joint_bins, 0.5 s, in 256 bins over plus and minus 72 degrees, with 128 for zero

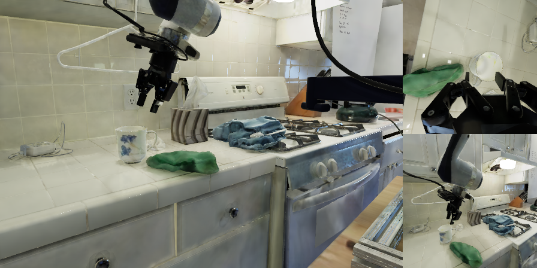R joints 38 22 -20 -112 37 147 73, 638 250 168, 21 32 -93, 96 12 26, 57. Camera -28 669 249, 71 -67 -20, -69 -73 0

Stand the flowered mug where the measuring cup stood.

128 128 128 128 128 128 127 163
